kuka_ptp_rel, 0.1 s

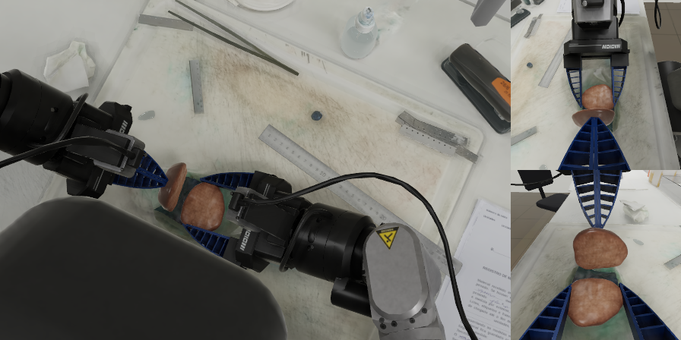R joints -12 -24 31 -83 90 -61 -6, 227 49 25, -8 90 -43, 100 9 0, 60. L joints 9 44 -11 -122 -102 -67 -22, 225 106 93, 7 -74 -67, -99 -10 0, 0. Camera 118 -81 1069, 17 8 -98, 43 -90 0

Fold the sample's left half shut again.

R: PTP_REL {A1 0.11, A2 -0.31, A3 -0.11, A4 -0.53, A5 -0.01, A6 -0.07, A7 0.21}
R: GRIP(87.7)
